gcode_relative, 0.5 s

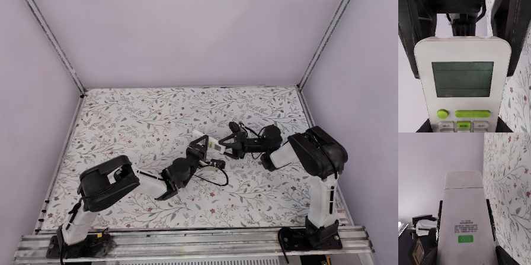R 317 -104 134, -1 100 1, -1 1 -100, 54. L 337 -43 134, 85 -52 -1, -1 1 -100, 54. Camera -116 -2 889, 55 -2 -83, -3 -100 1

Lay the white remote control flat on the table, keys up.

T1 G91 G1 X0.4 Y0.2 Z0.9 A0.0 B0.7 C0.0 S76.3
T2 G91 G1 X-0.3 Y0.0 Z1.2 A-0.4 B-0.2 C0.0 S13.9
